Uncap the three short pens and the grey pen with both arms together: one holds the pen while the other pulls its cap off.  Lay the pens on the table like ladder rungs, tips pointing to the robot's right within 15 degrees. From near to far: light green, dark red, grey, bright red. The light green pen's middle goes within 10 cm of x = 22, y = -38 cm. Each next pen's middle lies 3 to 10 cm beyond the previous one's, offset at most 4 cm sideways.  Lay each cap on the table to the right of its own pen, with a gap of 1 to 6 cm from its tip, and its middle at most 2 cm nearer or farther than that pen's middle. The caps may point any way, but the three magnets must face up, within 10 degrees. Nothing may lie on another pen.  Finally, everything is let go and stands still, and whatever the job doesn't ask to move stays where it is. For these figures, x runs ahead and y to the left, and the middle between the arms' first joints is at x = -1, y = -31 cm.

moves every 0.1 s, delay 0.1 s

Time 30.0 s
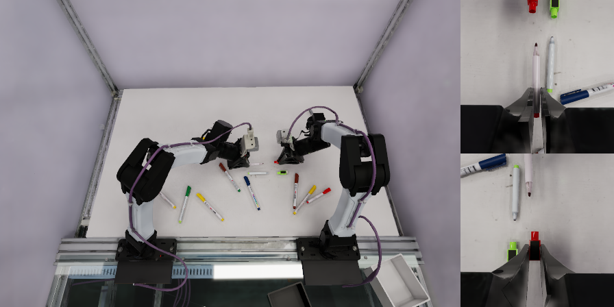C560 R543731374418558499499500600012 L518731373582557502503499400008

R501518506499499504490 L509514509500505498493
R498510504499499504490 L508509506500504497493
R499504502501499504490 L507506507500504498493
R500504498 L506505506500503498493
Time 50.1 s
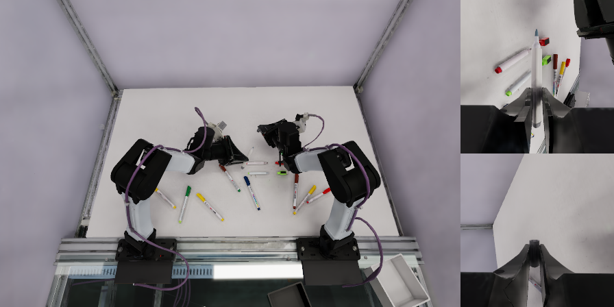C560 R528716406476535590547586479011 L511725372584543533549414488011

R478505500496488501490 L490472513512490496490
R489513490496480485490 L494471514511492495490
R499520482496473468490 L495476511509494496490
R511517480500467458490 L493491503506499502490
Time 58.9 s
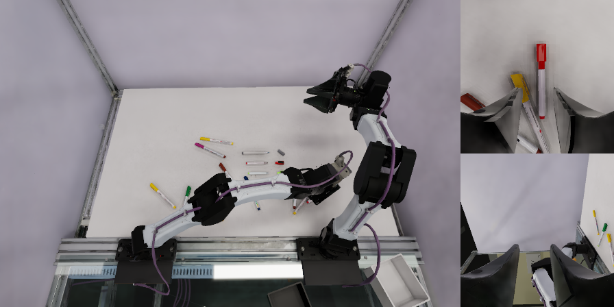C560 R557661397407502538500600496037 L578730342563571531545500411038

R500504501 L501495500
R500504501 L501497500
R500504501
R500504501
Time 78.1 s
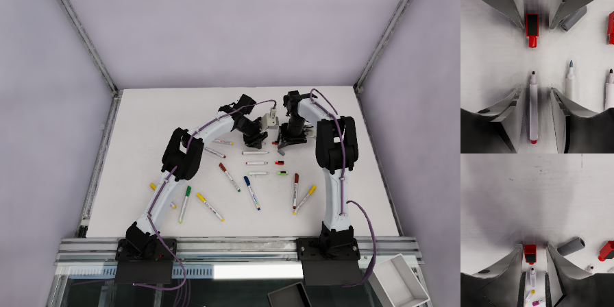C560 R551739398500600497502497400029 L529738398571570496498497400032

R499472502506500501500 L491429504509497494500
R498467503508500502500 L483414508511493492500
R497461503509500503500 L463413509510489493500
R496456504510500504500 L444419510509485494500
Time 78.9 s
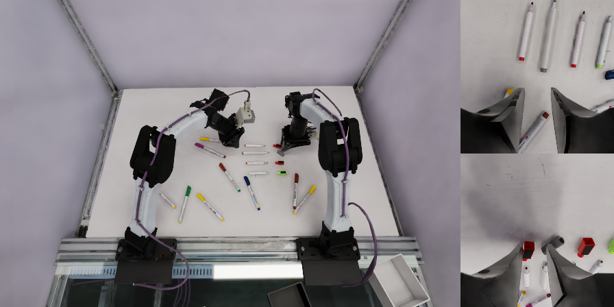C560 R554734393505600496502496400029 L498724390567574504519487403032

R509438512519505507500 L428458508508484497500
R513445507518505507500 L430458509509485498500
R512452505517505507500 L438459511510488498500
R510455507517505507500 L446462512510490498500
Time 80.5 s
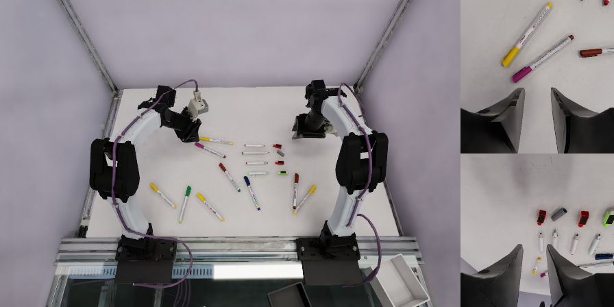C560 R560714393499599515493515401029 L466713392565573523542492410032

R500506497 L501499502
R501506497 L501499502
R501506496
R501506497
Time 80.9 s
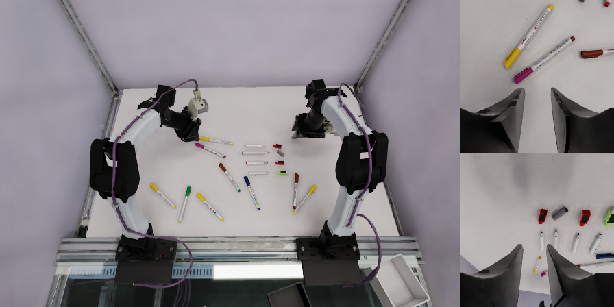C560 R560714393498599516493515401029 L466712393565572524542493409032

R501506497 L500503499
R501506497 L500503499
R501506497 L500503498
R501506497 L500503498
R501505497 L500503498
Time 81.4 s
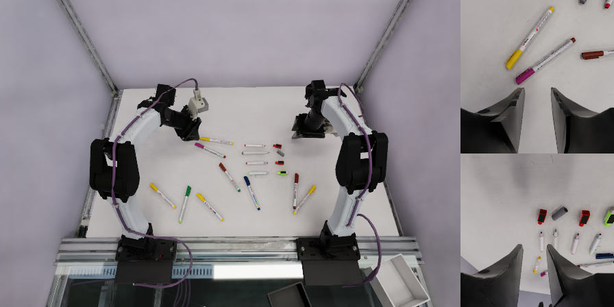C560 R560715393499599515493515401029 L466712393565572524542493409032

R501504499 L500503499
R501502499 L500503498
L500503499
L500503499
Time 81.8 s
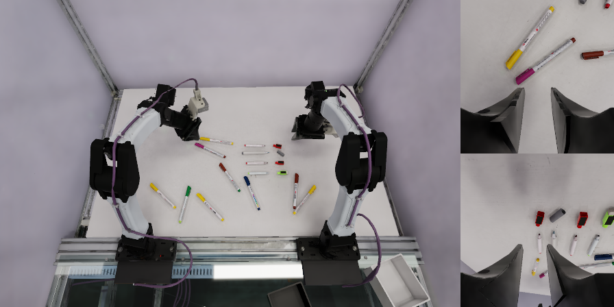C560 R560716393499599514493514401029 L466712393565572524542493409032

L500503499
L500503499
L500503499
L500503499
L500502499
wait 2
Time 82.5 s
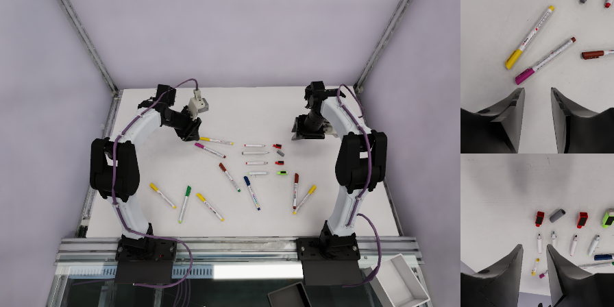C560 R560716393499599514493514401029 L466712393565572524542492409032

hold
hold
hold
hold
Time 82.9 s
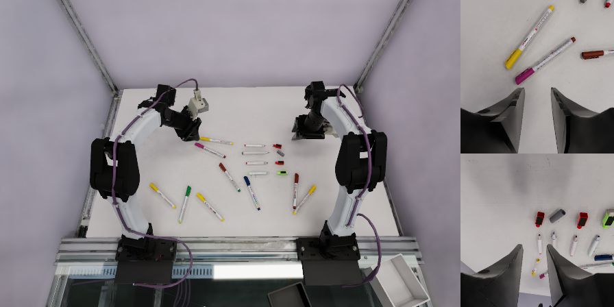C560 R561716393499599514493514401029 L466712393565572524542492409032

hold
hold
hold
hold
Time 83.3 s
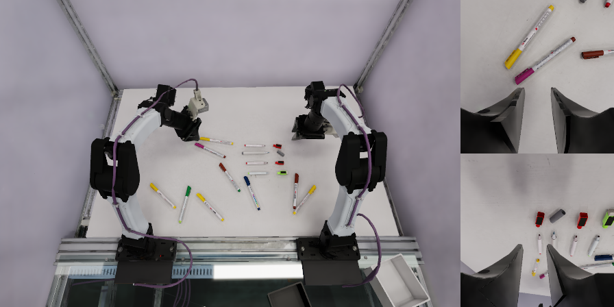C560 R561716393499599514493514401029 L466713393565572524542492409032

done
